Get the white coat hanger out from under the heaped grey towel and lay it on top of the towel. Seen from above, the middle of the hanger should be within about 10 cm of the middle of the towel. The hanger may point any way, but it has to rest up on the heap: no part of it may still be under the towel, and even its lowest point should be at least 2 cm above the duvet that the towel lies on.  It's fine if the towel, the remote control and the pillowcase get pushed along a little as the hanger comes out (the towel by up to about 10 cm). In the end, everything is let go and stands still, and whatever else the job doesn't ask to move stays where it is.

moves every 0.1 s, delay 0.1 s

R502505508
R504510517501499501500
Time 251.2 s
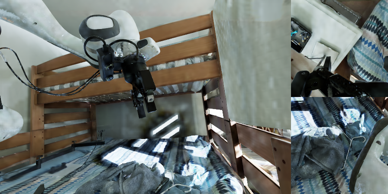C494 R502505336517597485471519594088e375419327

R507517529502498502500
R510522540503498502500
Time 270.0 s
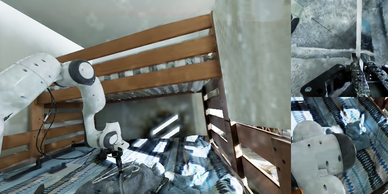C494 R450600466505598521470482594007e421450386

hold
hold
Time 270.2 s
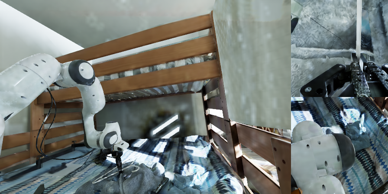C494 R450600467506598521470482594007e421451387

hold
hold
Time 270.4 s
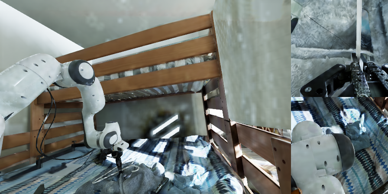C494 R450600467506598521470482594007e421451387

R500501499500500501540
R500501499500500501540
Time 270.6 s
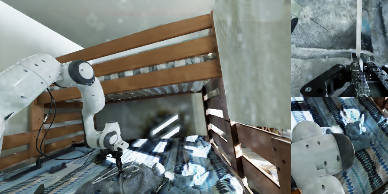C494 R450600467506598521470482594009e421451387

R500501499500500501540
R501499500500500500540
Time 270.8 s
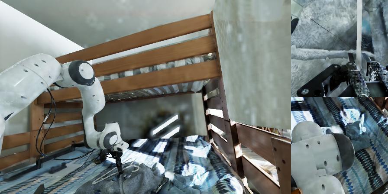C494 R450601466505598521470482594027e421451387

R501497501501500500540
R501496501501500500540
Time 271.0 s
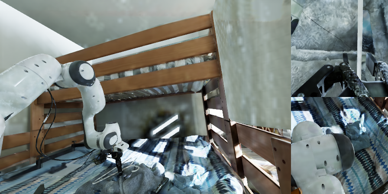C494 R450601466505598521470482594045e421451387

R501497500501500500540
R500497499500500500535
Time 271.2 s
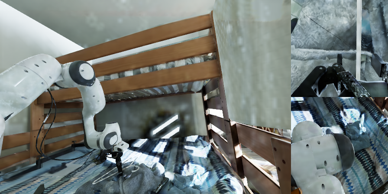C494 R450601467506598521470482594062e421451387

R500498499500500500526
R499498499500500500517
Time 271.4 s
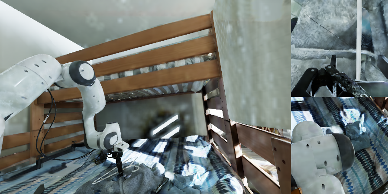C494 R450601467506598521470482594080e421451387

R499498499500500500509
R499498499
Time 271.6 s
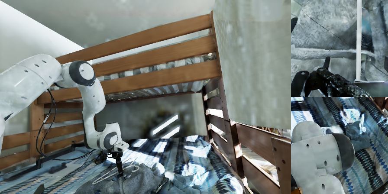C494 R450601467506598521470481594088e421451387

R499498499
R499498499
R499498499
R499498498
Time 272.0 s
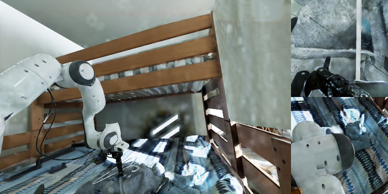C494 R451600467506598521470481594088e421451387

R499499498
R498500498
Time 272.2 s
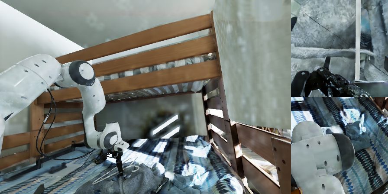C494 R451600467506598521470481594088e421451387

R498492496
R498484495
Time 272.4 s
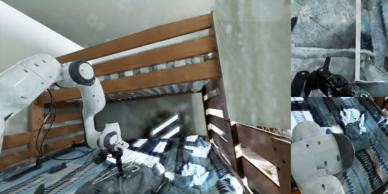C494 R450600467506598521470481594088e421451387

R498472493
R497463492
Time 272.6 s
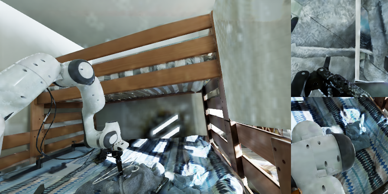C494 R451597467506597522470481593088e420449385

R497455491
R497450490
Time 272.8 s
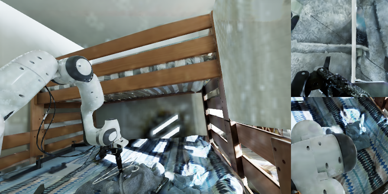C494 R450592466507597523470480593088e419445382

R497442490
R497436491
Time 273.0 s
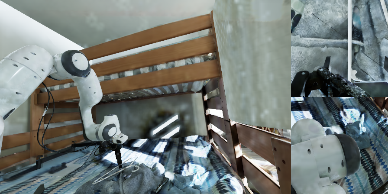C494 R451584466507597523470480593088e417440378

R496436491
R496439492
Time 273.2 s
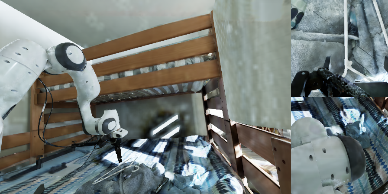C494 R451574466507597522470481593088e415435373

R495451492
R495463493
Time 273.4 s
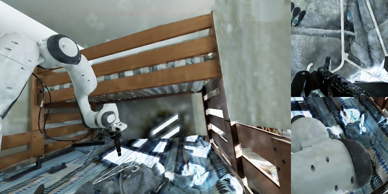C494 R451565465507597522471481594088e412431368

R496480494499499502500
R497492495499499503500
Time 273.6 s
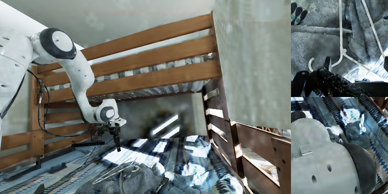C494 R450560465508597522471481594088e410429365

R497500497499498503500
R498502498499498502500
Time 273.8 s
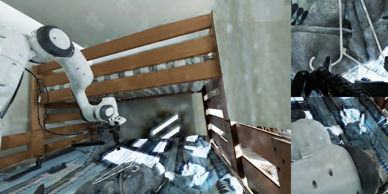C494 R450560464507597522471481594088e410428364

R498502499
R498501500
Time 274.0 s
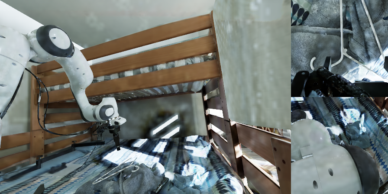C494 R450560464507597522471481594088e410428364

hold
hold
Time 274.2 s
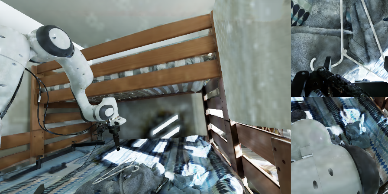C494 R449560463506597522470481594088e410428364

hold
R501500502
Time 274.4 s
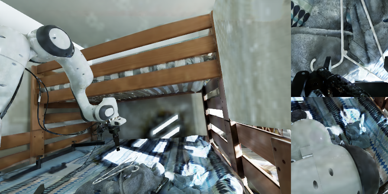C494 R449560463505598522470481593088e410428364

R501499503
R501499503
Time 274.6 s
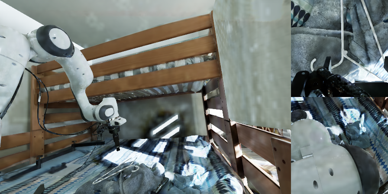C494 R449560463505598521470481593088e410428364

R501500502
hold
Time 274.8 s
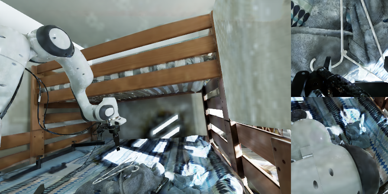C494 R449560464505597522470481593088e410428364

hold
hold
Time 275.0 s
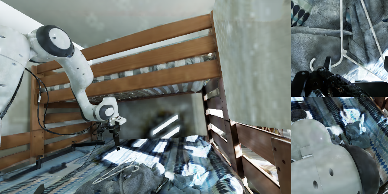C494 R449560464505597522470481593088e410428364

hold
hold
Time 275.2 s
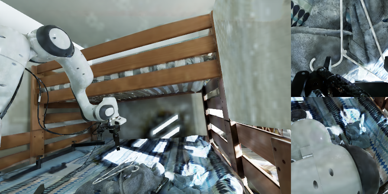C494 R449560464505597522470481593088e410428364

hold
hold
